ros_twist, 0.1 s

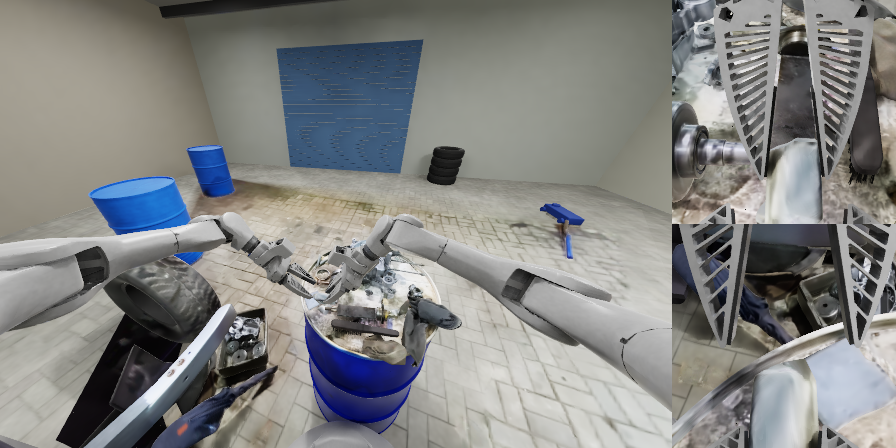R 515 51 92, 4 53 -85, 100 -8 -1, 34. L 524 115 120, -6 -69 -72, -100 8 0, 54. Base. Camera 52 23 669, 86 0 -51, 0 -100 0

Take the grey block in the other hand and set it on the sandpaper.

right_twist: {linear: {x: 0.026, y: 0.036, z: -0.006}, angular: {x: 0.00, y: -0.03, z: -0.09}}
right_gripper: {position: 0.023}
left_twist: {linear: {x: 0.018, y: 0.049, z: 0.005}, angular: {x: 0.03, y: 0.03, z: 0.00}}
left_gripper: {position: 0.056}
cmd_vel: {linear: {x: 0.000, y: 0.000}, angular: {z: 0.00}}
